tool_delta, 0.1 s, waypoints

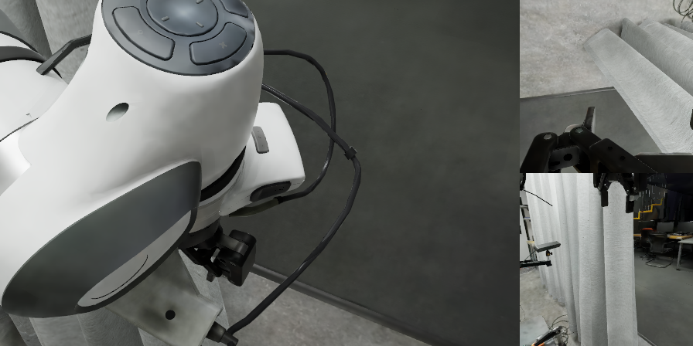R -84 463 328, -15 94 30, -88 -26 40, 86. Camera 916, 0 73 68, 100 0 0

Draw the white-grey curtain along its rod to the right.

R422534526490477470500
